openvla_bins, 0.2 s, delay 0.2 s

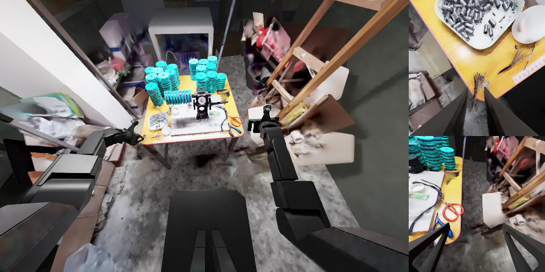R 303 -87 635, 11 -47 88, 99 -5 -15, 99. L -401 12 717, 22 9 97, 87 42 -24, 29. Base. Camera 648, 0 -50 -87

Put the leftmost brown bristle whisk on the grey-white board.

128 128 128 128 128 128 254 128 128 129 128 128 129 78 128 128 128
